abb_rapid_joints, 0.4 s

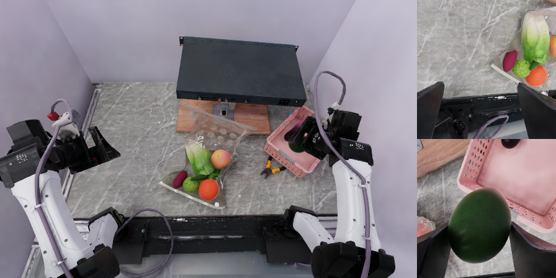R joints -15 56 57 -50 -11 18, 250 -331 207, 68 1 -74, -35 -87 -34, 65. L joints 30 52 70 -78 33 6, 175 304 260, 64 -27 -72, 11 -90 43, 88. Camera -122 9 855, 52 -3 -86, -2 -100 2
T_ROB_R: MoveAbsJ [-15.4,56.0,56.7,-49.7,-10.9,17.6], vmax, fine, tool0;
T_ROB_R: g_MoveTo 65.2;
T_ROB_L: MoveAbsJ [30.5,52.0,69.9,-78.4,33.5,5.8], vmax, fine, tool0;
T_ROB_L: g_MoveTo 87.6;

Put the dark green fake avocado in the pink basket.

T_ROB_R: MoveAbsJ [-28.5,67.0,42.7,-20.0,-34.0,9.3], vmax, fine, tool0;
T_ROB_R: g_MoveTo 25.5;
T_ROB_L: g_MoveTo 88.2;
